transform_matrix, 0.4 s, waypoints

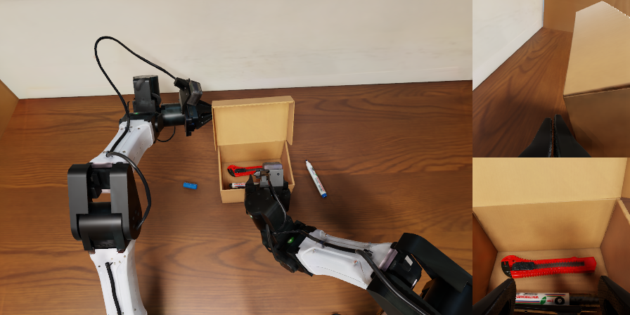R 367 -33 111, 91 5 -41, 4 -100 -3, 55. L 531 74 182, 18 -97 -18, -98 -20 7, 0. Camera 43 31 792, 50 0 -87, -4 -100 -2
right matrix: 0.410 0.041 0.911 0.367 -0.009 -0.999 0.049 -0.033 0.912 -0.028 -0.410 0.111; gripper: 0.055
left matrix: 0.101 -0.978 0.184 0.531 -0.160 -0.199 -0.967 0.074 0.982 0.068 -0.177 0.182; gripper: 0.000

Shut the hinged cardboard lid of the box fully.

right matrix: 0.441 0.050 0.896 0.364 0.020 -0.999 0.045 -0.037 0.897 -0.002 -0.441 0.100; gripper: 0.054
left matrix: 0.070 -0.979 0.190 0.525 -0.171 -0.199 -0.965 0.070 0.983 0.035 -0.181 0.198
